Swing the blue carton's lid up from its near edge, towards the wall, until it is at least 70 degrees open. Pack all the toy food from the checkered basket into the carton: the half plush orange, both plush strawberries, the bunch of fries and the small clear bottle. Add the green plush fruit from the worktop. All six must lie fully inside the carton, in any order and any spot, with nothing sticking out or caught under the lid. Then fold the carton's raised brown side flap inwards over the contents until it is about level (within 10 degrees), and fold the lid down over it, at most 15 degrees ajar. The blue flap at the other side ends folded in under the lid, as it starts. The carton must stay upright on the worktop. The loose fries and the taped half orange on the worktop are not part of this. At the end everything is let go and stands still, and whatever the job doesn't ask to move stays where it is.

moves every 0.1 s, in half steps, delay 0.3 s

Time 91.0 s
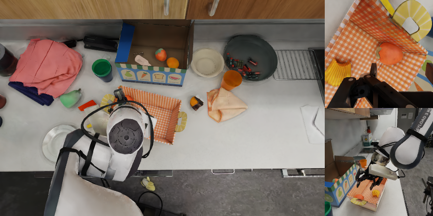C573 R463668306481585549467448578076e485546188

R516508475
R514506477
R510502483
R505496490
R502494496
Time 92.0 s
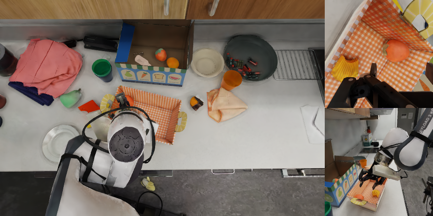C573 R466669302484585550466448578076e485545187

hold
hold
hold
hold
hold
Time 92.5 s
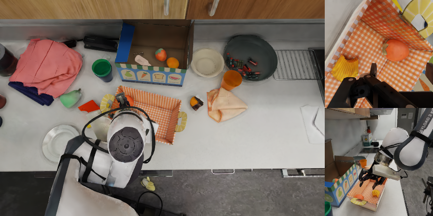C573 R466669302484585550467448579076e484544187

hold
hold
hold
hold
hold
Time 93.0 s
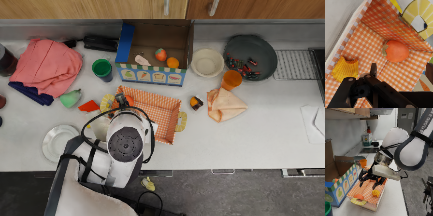C573 R465669302484585550467448579076e484545187

R492522519502496500500
R484546537502494500500
R479552546502492500500
R474568558504494500500
R478574562506496503500
R484572559506498503500
R487566555
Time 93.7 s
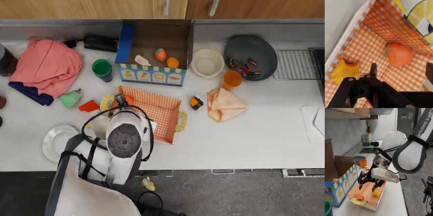C573 R464673304484586548465449579076e483547191

R491556549
R494544544
R494536538
R495530532
R495526528
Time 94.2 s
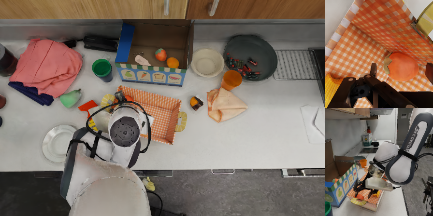C573 R461684310482586548465449579076e484554202

R496526526
R496524524
R496522524
R496522522
R496518520
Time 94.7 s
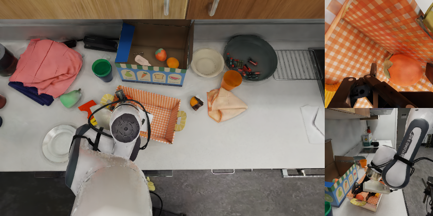C573 R460688313482586548465449578076e483558205

R496516518
R496514516
R499512514
R499510510504500500460
R499504506502500500460
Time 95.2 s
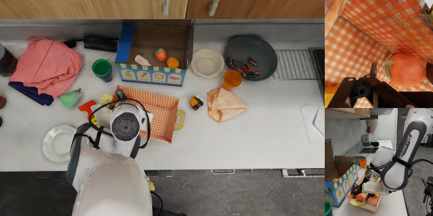C573 R460689315482586549465448578076e483560207

R500500502500500500460
R502496502500500500460
R502496500500500500460
R502496498500500500460
R502498498500500500460
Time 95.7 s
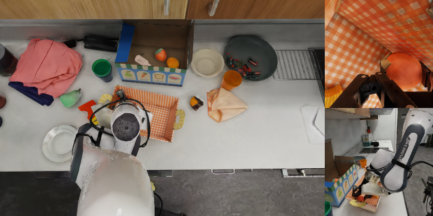C573 R459691316482585550465447577051e484561208

R502498498
R502498498
R502498498
R502498498
R502498498
R502498498
R502498498
R502498498
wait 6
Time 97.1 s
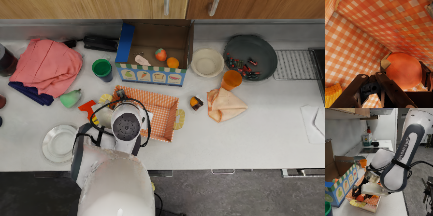C573 R460690316482585550465447577051e484561208

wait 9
R503484488
R506468478
R513442469498506502490
R520420458498510504490
R522408462495524510490
R523406468495536514490
R522410480492544519490
R519414490494548522490
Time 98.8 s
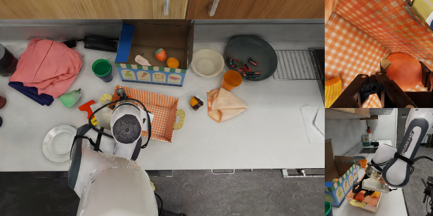C573 R461681314482583552470445578051e485556202

R520420502494548524490
R523424512496550524490
R524428524496550526490
R525430537498550526490
R523430550499550528490
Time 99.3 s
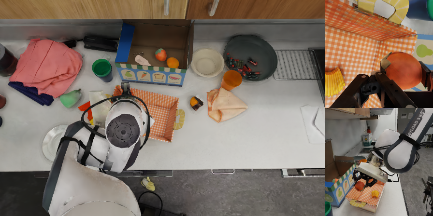C573 R466667314486583555498445583051e481548193

R522430560501550530490
R524432567501548530490
R523434571501548530490
R525438575503546532490
R525440579503546532490
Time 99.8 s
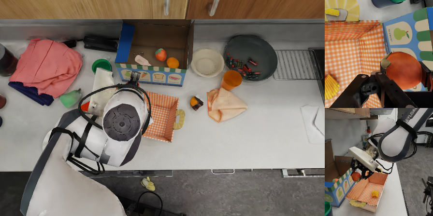C573 R472655320492581558532447578051e476544189

R524448585505546533490
R525456591505546535490
R525472599505544535490
R524488605505542537490
R527508613505542537490
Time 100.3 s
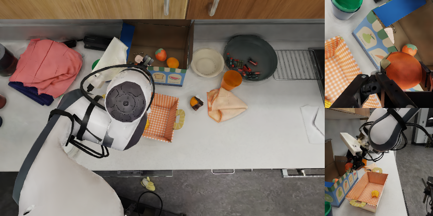C573 R478643331495578562563454562051e473545191

R527522617506542537490
R525542617505540535490
R523556615503538534490
R515552596501528526490
R511560590498524524490
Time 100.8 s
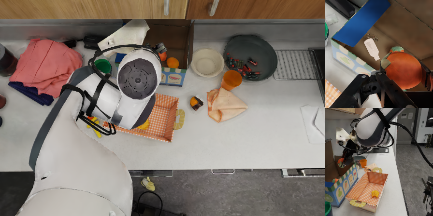C573 R486641346497575566588471537051e473551200

R508566585492522521490
R506572585490522521490
R499552572493514513490
R493562568489508507490
R488572561482504504490
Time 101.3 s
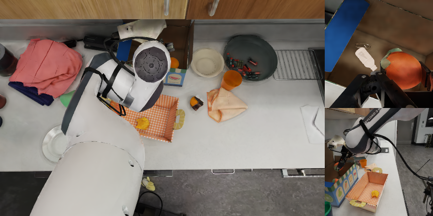C573 R491652356498578563597486521051e474563211

R488580559476502502490
R485588549468498495490
R482590540467494491490
R479576534471492489490
R475562528475490488490
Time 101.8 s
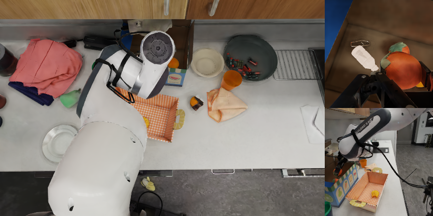C573 R493665362496586551598494517051e473574220

R474550520479490488490
R472542515481490488490
R473534513483490490490e471574525
R473528513487490491490e472568521
R470520517491492491490
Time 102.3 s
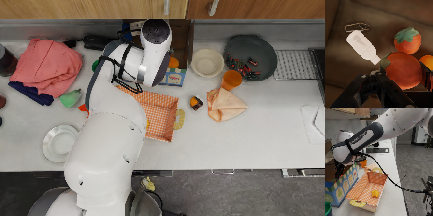C573 R492677362498594535598494521051e472586226

R462518518494490495490
R458518516494490497490
R460518514492490497490
R463518512492490497490
R464514515494492497490
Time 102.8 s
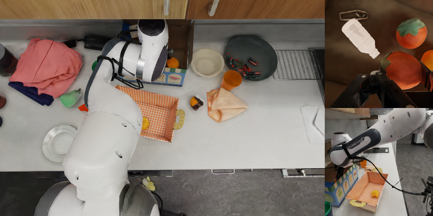C573 R493681360502597526597492523051e470593228

R464510517496492498490
R466508519498492498490
R468504519500492498490
R468504519502494498490e481530506
R468504517502494498490
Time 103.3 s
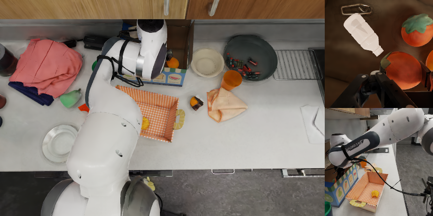C573 R492684359502598521596493525051e470597229

R468502517502494498490
R472496517502492498490
R483490514504494500490
R497488510
R508490503
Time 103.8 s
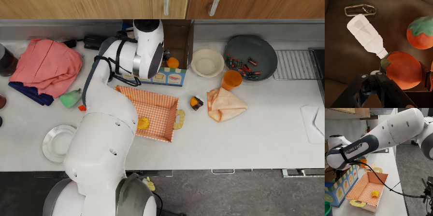C573 R489685360503598520596492526051e469600229

R510494499
R506498497
R502498496
hold
R496498496
